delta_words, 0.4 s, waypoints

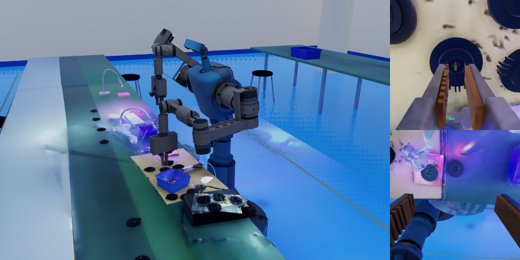R -197 561 1949, -1 100 -1, -42 1 91, 64. L -153 782 1662, 0 100 0, 84 0 55, 12. Base. Head 0 66. Camera 827, 0 34 94, 100 0 0

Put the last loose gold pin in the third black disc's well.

R right 0 tipaway 1 tipright 1 close 1 L right 5 up 73 near 15 tipaway 0 open 56 B500500500 E500500
